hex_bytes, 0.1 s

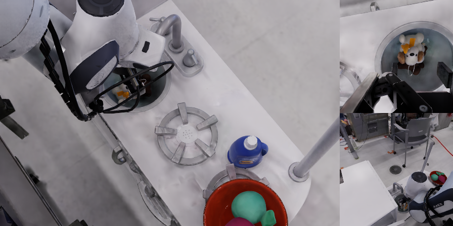R -91 937 437, 3 100 8, -47 -6 88, 62. Camera 983, 0 94 35, 100 0 0

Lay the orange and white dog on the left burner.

8067FA8057FC80880948B
